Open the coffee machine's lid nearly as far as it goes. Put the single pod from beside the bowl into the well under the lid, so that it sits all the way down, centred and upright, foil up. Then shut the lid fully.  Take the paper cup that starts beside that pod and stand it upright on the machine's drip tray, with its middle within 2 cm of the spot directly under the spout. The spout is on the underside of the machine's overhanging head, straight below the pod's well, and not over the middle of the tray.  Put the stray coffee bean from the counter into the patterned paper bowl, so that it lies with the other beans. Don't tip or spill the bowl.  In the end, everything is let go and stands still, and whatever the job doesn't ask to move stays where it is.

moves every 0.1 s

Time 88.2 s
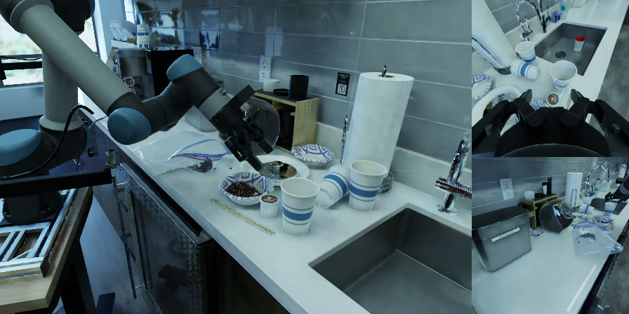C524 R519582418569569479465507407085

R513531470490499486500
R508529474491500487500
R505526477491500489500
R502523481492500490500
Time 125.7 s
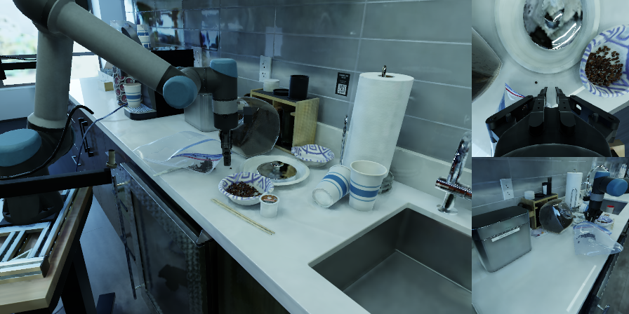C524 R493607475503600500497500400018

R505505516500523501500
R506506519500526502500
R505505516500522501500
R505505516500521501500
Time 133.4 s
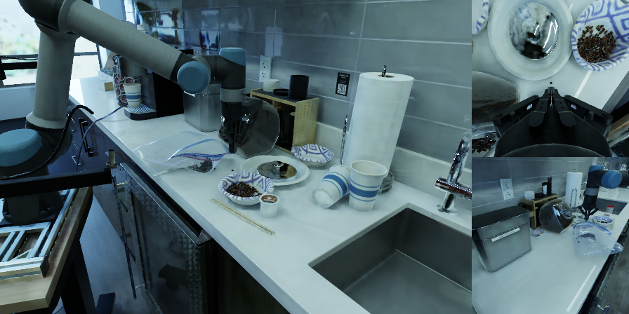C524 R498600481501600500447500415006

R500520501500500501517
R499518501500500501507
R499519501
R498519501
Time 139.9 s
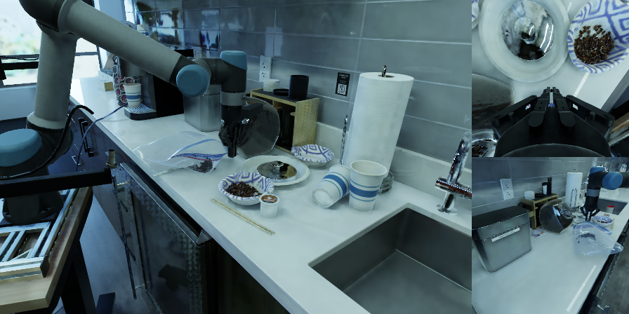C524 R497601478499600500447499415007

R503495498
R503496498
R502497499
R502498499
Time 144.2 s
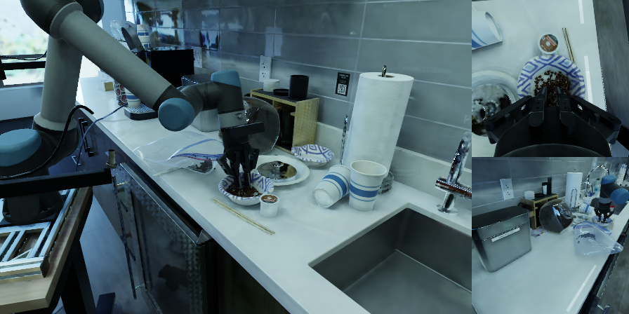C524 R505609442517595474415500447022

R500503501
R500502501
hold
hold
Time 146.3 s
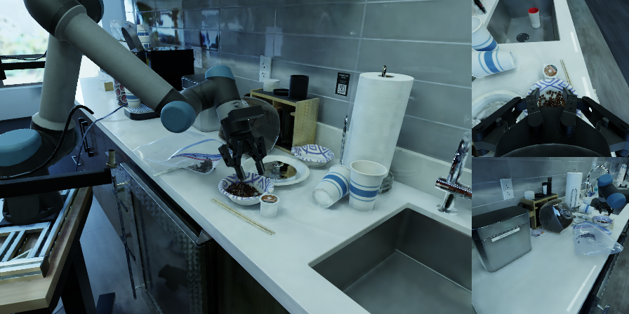C524 R510599434531581450415500447053

R507499487495500497500
R507498486495500497509
R507498487495500497506
R507498487496500497500
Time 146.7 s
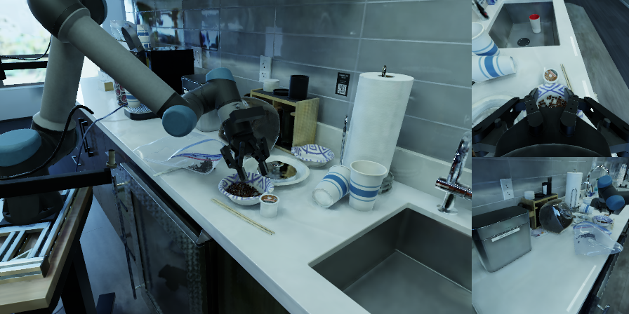C524 R512598431533578447415500447059

R506498488496500497500
R506498489496500498506
R505498489497500498500
R505499490497500498500
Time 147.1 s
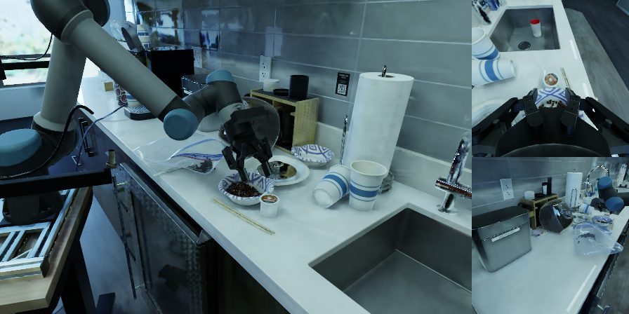C524 R514598429535576445415500447063

R505499490497500498500
R504499491497500498500
R504499492
R503499493
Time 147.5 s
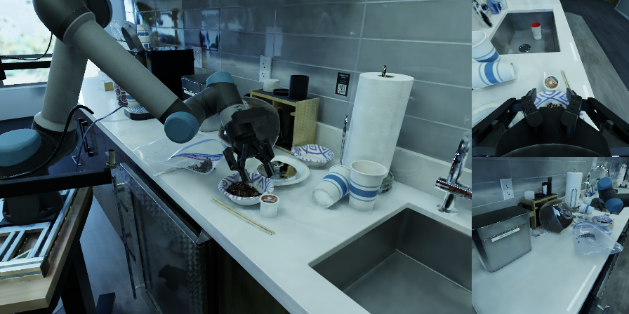C524 R515598428536574443415500447066

R503499493
R503499494498500499500
R502499494
R502499494
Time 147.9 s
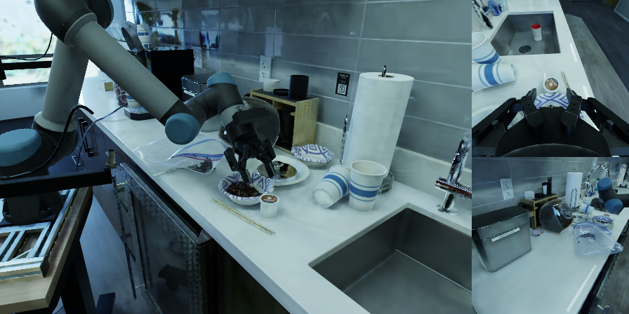C524 R516598427536573442415500447066

R502499494
R502499494498501499500
R502499494
R503499494
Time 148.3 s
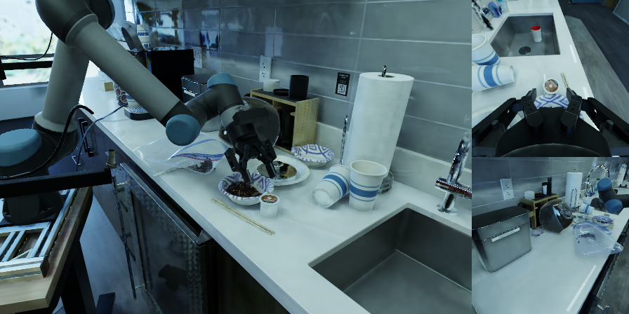C524 R516597426536572441415500447066

R503499494498500499500
R503499494
R502499494
R501499495
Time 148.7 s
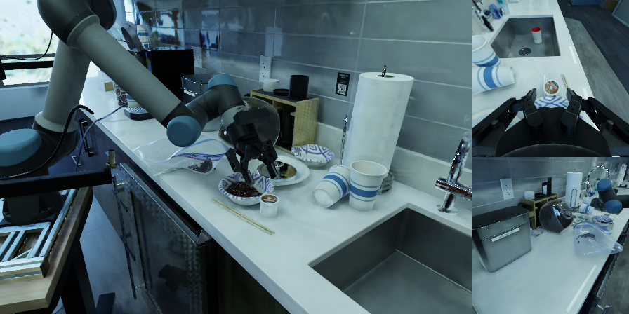C524 R517597425537571440415499447066

R501499496
R500499497
R500499497
R500499498
hold
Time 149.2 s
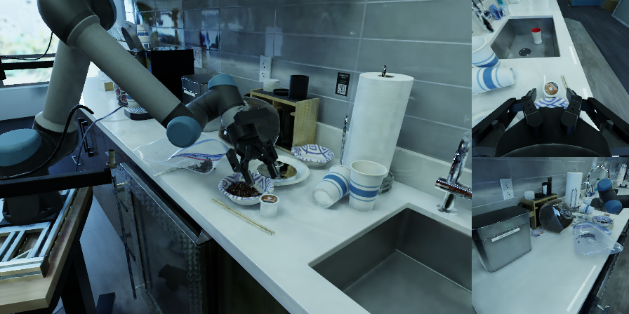C524 R517597424537571440415499447066

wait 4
R501504498
R503508496
R504513493
R505516492
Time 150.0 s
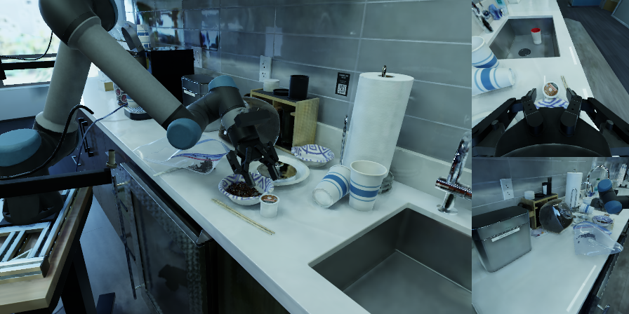C524 R517598423537571440415499447066

R506517491
R506518491
R506517491
R506517491
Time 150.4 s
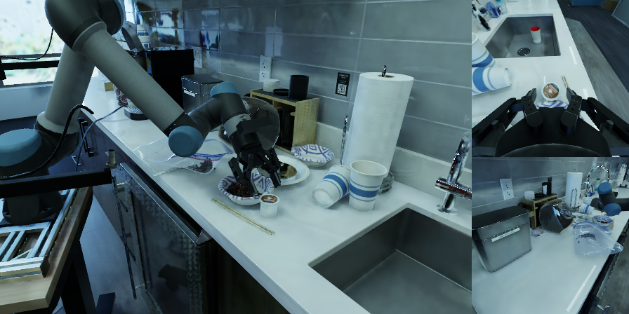C524 R519602421537571440415499447066

R506515492
R505514492
R505512493
R504512493
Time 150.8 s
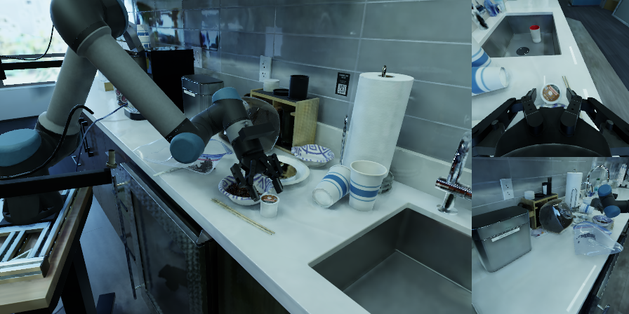C524 R520605419537571440415499447066

R503509495
R502506497
R501504499500500499460
R501503500500500499460
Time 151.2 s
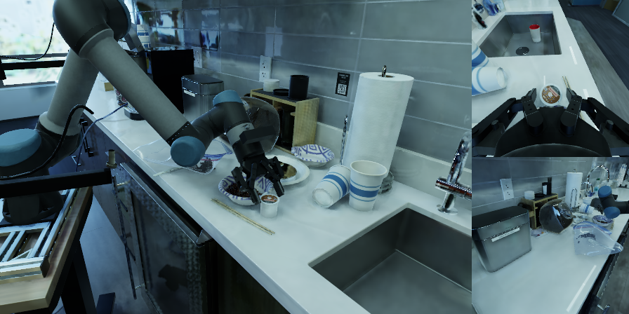C524 R521607418537571440415500447066

R501502500500500499460
R500502500
R500502500500500500460
R499502501500500501460
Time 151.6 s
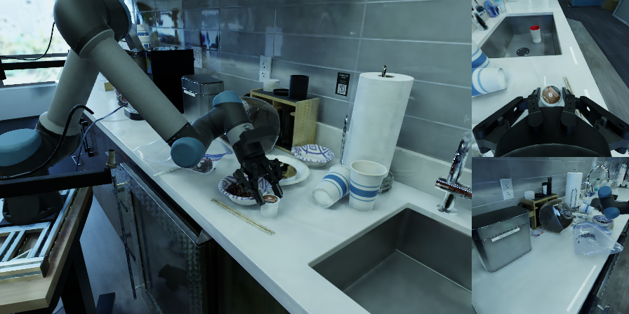C524 R521607418538570440415500447047

R499502501500500501460
R499502501500500501460
R499496501
R499490501
R499489501
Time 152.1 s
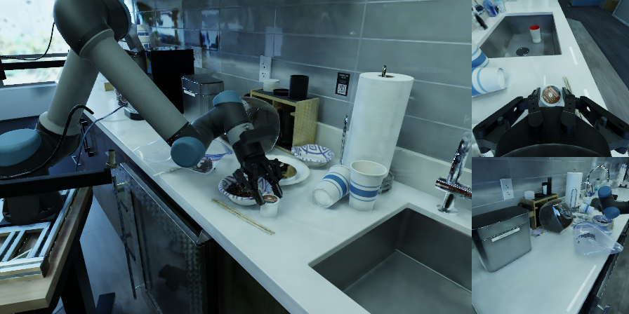C524 R521607418537571440415500447047

R500483501
R500479501
R501479500
R501477500
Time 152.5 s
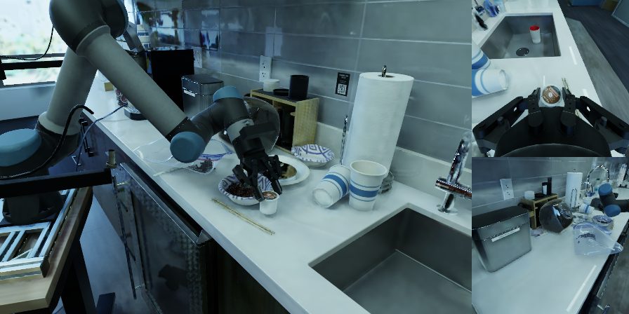C524 R520604418537571440415499447047

R501475500
R502477501
R502476501
R502474501
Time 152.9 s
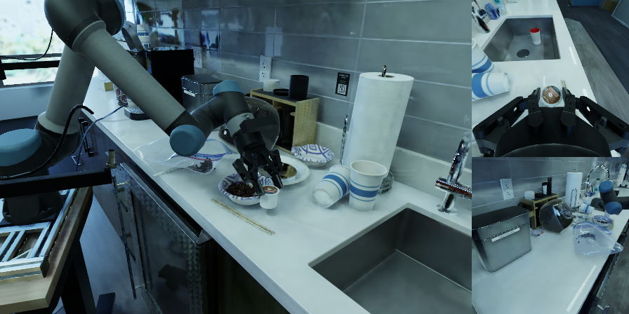C524 R520600418537571440415499447047

R501477500
R501481500
R501486500
R501490501
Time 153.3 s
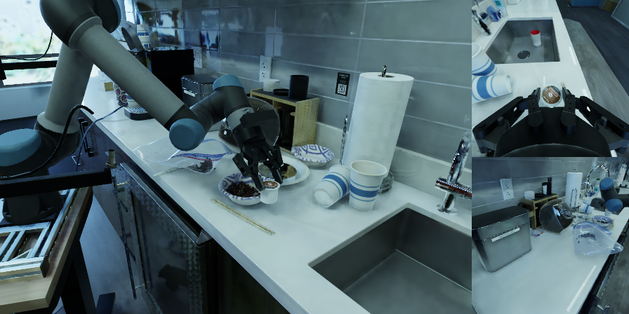C524 R520596418537571440415499447047

R501492501
R501493501
R501495500
R501497500
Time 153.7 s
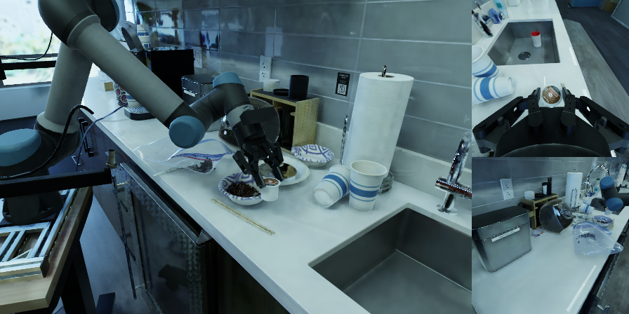C524 R521594418537571440415500447047

hold
hold
hold
R500502501
R500502501
R500502500
R500502500
R500502500
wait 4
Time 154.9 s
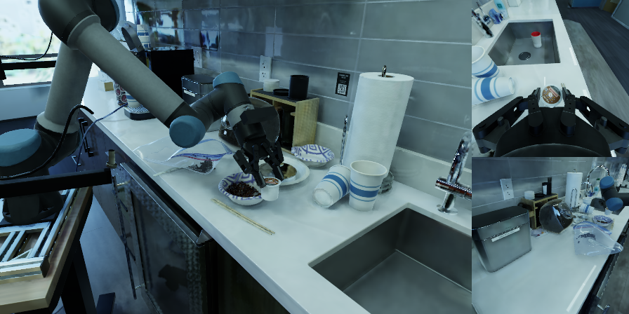C524 R521594418537571440415500447047

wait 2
R500494510500498500490
R499477539501492500490
R493453582501483500490
R481425632501472500490
R481433617501475500490
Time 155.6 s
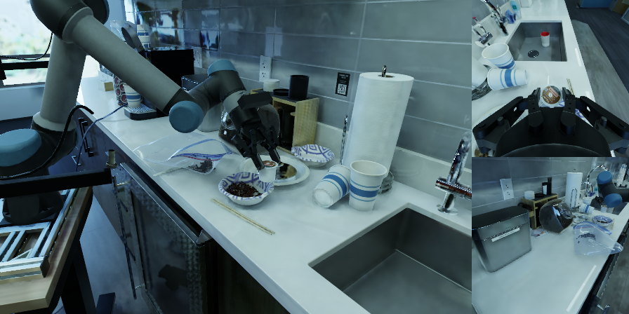C524 R520588430542571444420500440047

R482449589500481500490
R465436613500475500490
R470451586500480500490
R443428628500470501490
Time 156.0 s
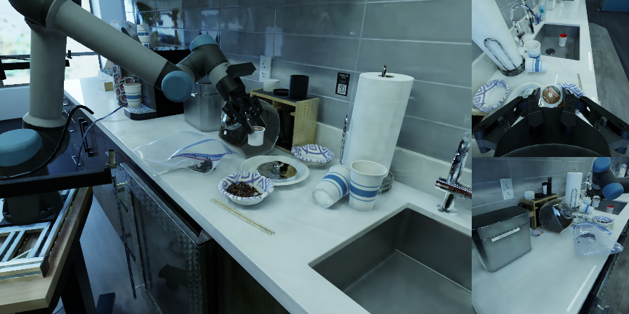C524 R513571459554571454435500424047

R451443602500475501490
R419425632500466501490
R432442601500473500490
R446457574500480500490
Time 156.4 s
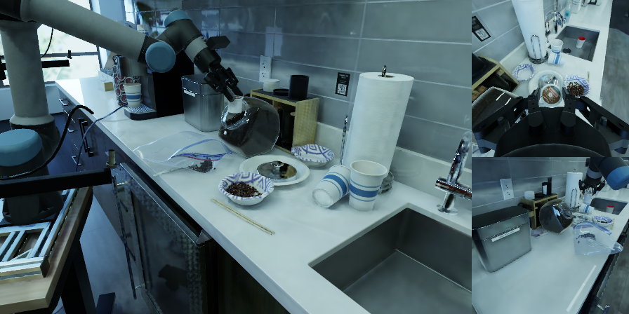C524 R498555487563571469455500411047

R419446589500473500490
R434459567500479500490
R399444588500470500490
R417456568500476500490
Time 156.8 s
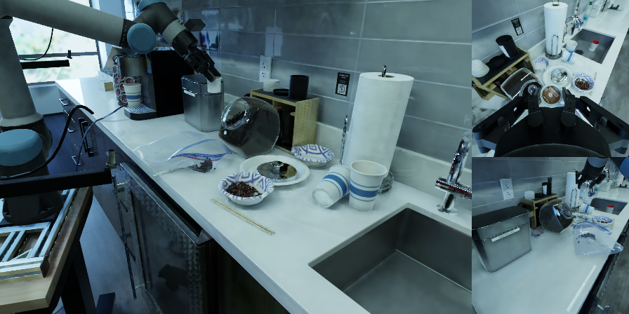C524 R481544506568571482474500403047

R392449574500470500490
R415463554500477500490
R401460553500474500490
R401464545500474500490
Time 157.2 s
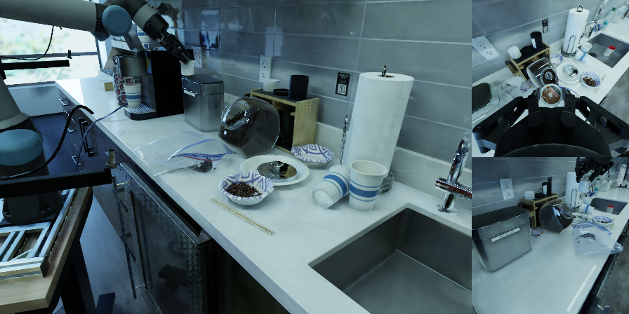C524 R458533521571571497495500400047

R412470536500477500490
R435479524500483500490
R459488513500490500490
R477494506500495500490
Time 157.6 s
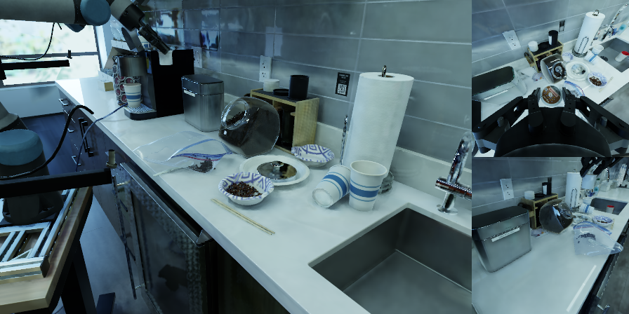C524 R441527527571570508511500401047

R488498502
R494500500
R497501500
R498501499
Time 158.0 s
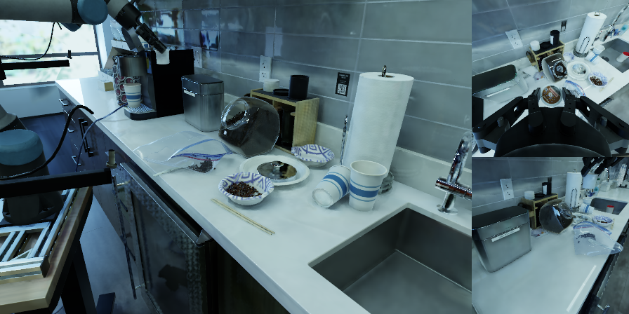C524 R439527528570570509512500401047

hold
hold
hold
R500498508500499500490
R499492530500496500490
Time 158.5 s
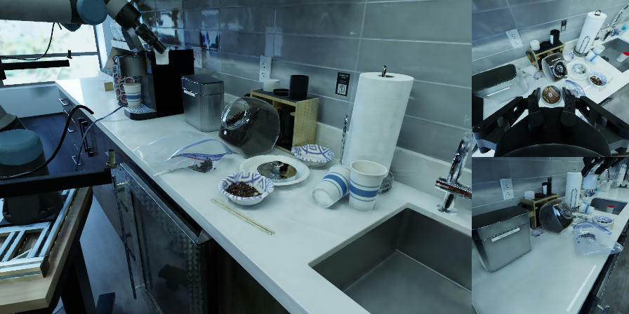C524 R438527528570571509512500401047

R496486563500491500490
R487479604500486500490
R472477646500480500490
R473481625500483500490
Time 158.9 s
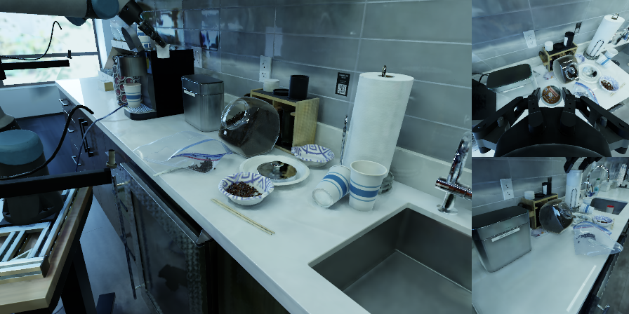C524 R435523549569571516523500403047

R452485651500480500490
R460491613500486500490
R435496641500482500490
R446499608500487500490
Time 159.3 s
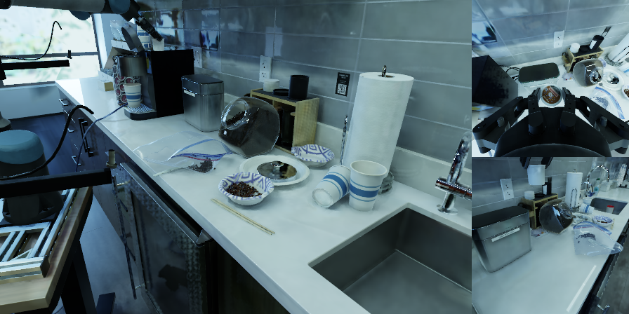C524 R424520580566571526536500407047

R416505635500483500490
R431505603500487500490
R401512623500483500490
R420511593500487500490
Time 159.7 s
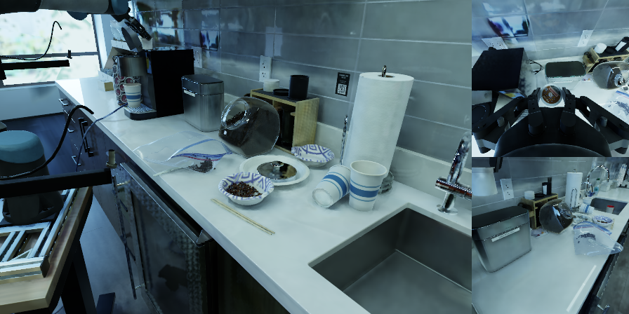C524 R405522608562571534548500412047

R394518606501484500490
R417515578501488500490
R399520584501487499490
R395522577500487499490
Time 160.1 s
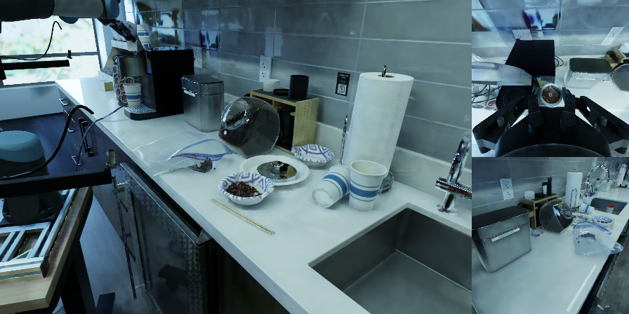C524 R382525629557571541558500418047

R416518559500490499490
R430515546500492500490
R455510529500495500490
R473506518
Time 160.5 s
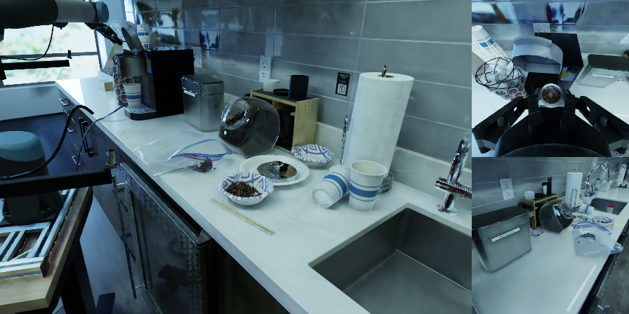C524 R364529641554571545564500423047

R486504510
R494502506
R498501504
R499500503
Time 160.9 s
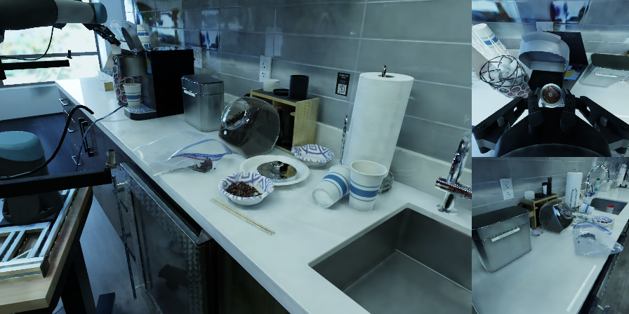C524 R361530642554571545565500424047

hold
hold
hold
hold
